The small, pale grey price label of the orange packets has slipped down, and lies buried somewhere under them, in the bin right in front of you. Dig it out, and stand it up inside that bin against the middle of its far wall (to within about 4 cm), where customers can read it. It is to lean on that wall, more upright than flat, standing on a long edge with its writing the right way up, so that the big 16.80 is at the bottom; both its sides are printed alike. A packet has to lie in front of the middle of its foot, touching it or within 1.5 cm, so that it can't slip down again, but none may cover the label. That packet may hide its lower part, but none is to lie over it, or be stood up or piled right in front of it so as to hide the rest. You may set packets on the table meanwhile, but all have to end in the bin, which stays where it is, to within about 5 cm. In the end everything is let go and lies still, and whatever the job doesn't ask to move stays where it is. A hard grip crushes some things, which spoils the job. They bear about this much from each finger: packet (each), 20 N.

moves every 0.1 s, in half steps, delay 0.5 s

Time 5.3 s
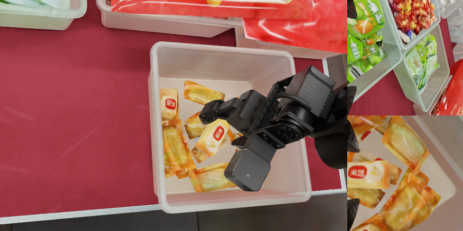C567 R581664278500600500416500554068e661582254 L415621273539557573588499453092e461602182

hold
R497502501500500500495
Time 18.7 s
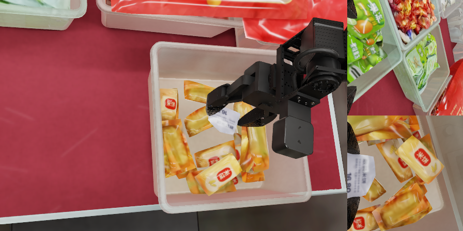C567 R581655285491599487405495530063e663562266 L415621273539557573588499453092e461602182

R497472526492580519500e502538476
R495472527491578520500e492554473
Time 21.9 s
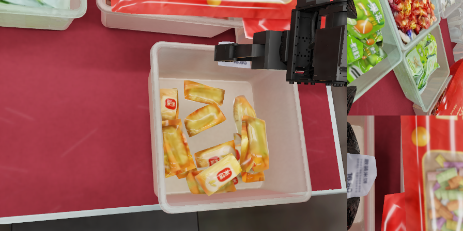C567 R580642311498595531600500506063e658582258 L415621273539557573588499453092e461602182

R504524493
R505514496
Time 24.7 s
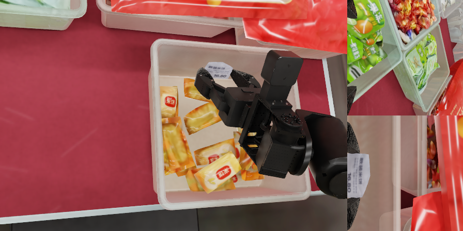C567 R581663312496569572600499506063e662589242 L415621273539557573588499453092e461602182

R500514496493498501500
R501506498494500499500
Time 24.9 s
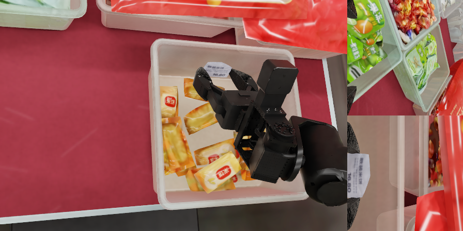C567 R581665313497565576600498506063e661591241 L415621273539557573588499453092e461602182

R504500502494500499500
R502500501494500499500
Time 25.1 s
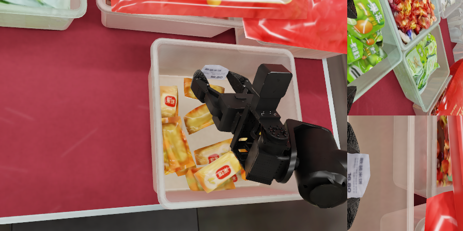C567 R581668313497565576600497506063e660592241 L415621273539557573588499453092e461602182

hold
hold
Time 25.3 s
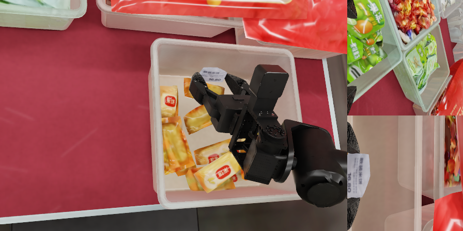C567 R581671312497567574600498506063e659593241 L415621273539557573588499453092e461602182

hold
hold
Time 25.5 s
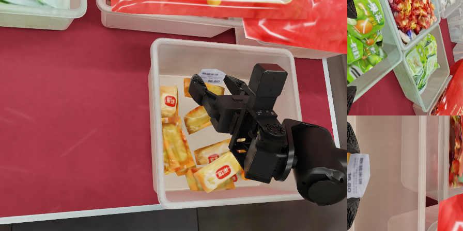C567 R581671312497569573600498506063e660592241 L415621273539557573588499453092e461602182

R502500501500500500514
R502500501500500500513
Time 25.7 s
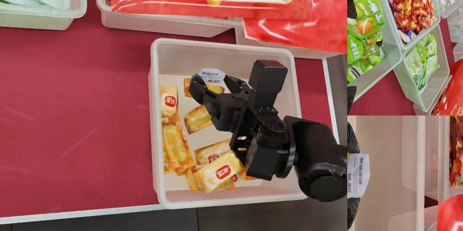C567 R581671312497570571600498507063e660592242 L415621273539557573588499453092e461602182

R502500501500500500510
hold
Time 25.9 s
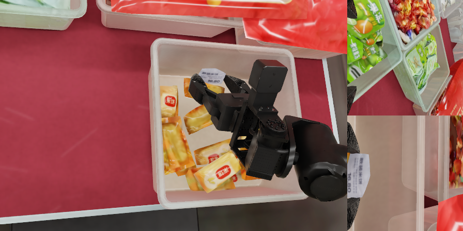C567 R581671312497570571600498507063e660592242 L415621273539557573588499453092e461602182

R501480494
R500462487
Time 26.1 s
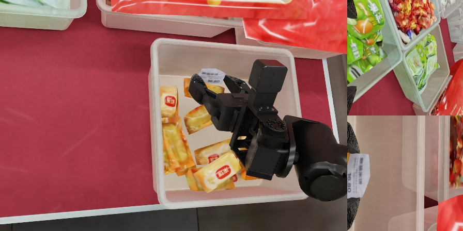C567 R581671312497570571600498507064e660592242 L415621273539557573588499453092e461602182

R498446483
R499438481497500501500
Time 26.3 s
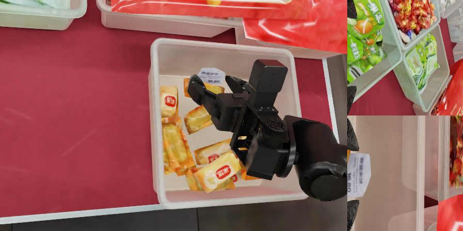C567 R582671312497570571600498507073e660592242 L415621273539557573588499453092e461602182

R499420472490500502500
R499404468482502504500
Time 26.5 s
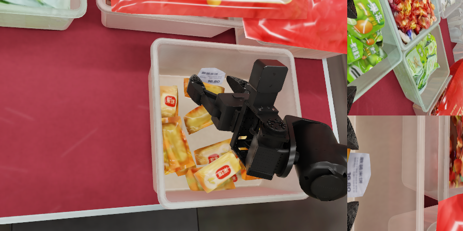C567 R582671312497570571600498507075e660592242 L415621273539557573588499453092e461602182

R497406476482502504500
R496414482486500504500
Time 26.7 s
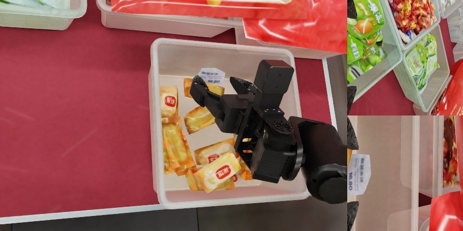C567 R582667310497571571600497507075e662590242 L415621273539557573588499453092e461602182

R497440489492500502500
R498460495496500500500
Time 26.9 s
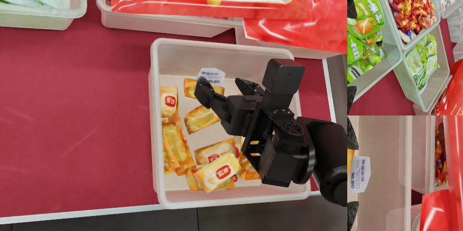C567 R582661307497573569600497506075e664587242 L415621273539557573588499453092e461602182

R499482497
R499492502
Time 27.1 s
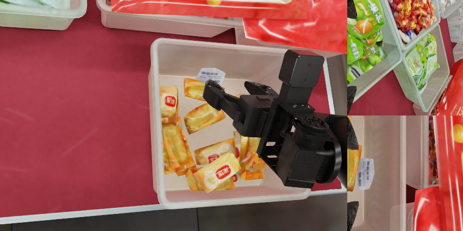C567 R582652303497578563600499506075e666583243 L415621273539557573588499453092e461602182

hold
hold
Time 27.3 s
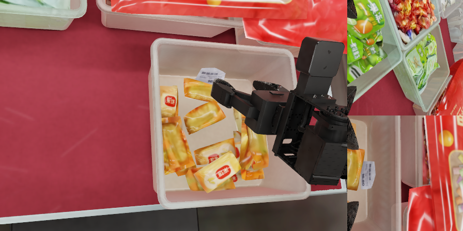C567 R582644301497581559600500505075e668580245 L415621273539557573588499453092e461602182

hold
hold
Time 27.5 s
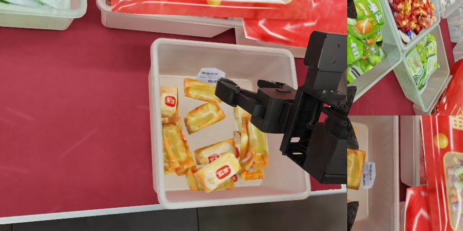C567 R582641300497582558600500505075e668579246 L415621273539557573588499453092e461602182

hold
hold
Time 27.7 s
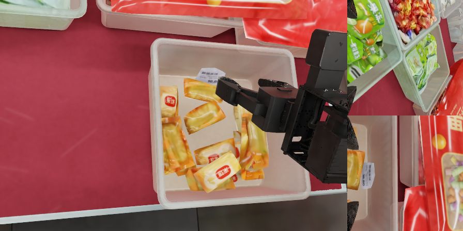C567 R582641300497582558600500505075e668579246 L415621273539557573588499453092e461602182

hold
hold
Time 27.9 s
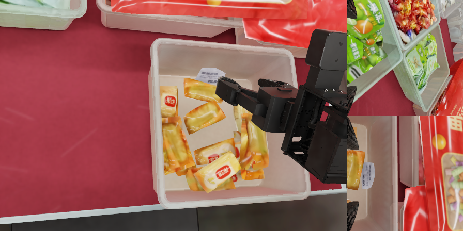C567 R582641300497582558600500506075e668579246 L415621273539557573588499453092e461602182

hold
hold
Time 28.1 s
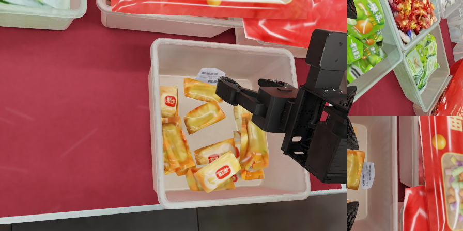C567 R582641300497582558600500506075e668579246 L415621273539557573588499453092e461602182

hold
hold
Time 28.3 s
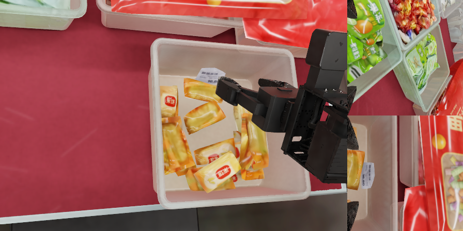C567 R582641300497582558600500506075e668579246 L415621273539557573588499453092e461602182

done
